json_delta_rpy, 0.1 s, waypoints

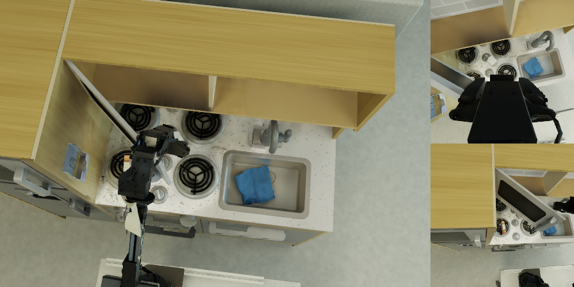R 302 -22 427, 45 -8 -89, -19 -98 -1, 49. Camera 53 -149 1249, 30 4 -95, 14 -99 0

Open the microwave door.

{"arm": {"position": {"x": -53.1, "y": 44.1, "z": 5.8}, "rotation": {"roll": 0.4, "pitch": 1.6, "yaw": 9.0}, "grip": 1.00}}
